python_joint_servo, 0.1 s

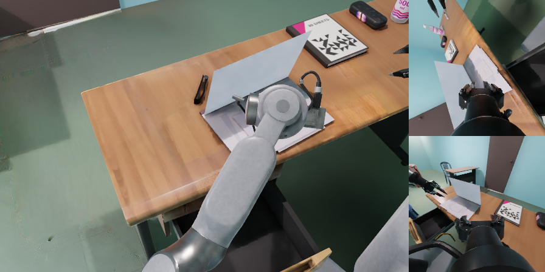R joints -132 51 110 122 49 -33 -51, 303 -456 195, 76 29 -58, 37 -93 3, 88. L joints 7 -70 29 -115 38 22 77, 445 -139 130, 39 -53 -76, -46 60 -65, 30. Camera 104 418 846, 44 -43 -79, -69 -72 0
right.servo_j([-2.300, 0.899, 1.924, 2.128, 0.863, -0.578, -0.895])
right.gripper.move(0.088)
left.servo_j([0.126, -1.215, 0.502, -2.007, 0.666, 0.391, 1.342])
left.gripper.move(0.030)

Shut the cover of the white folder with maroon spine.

left.servo_j([0.003, -1.210, 0.465, -1.952, 0.577, 0.383, 1.358])
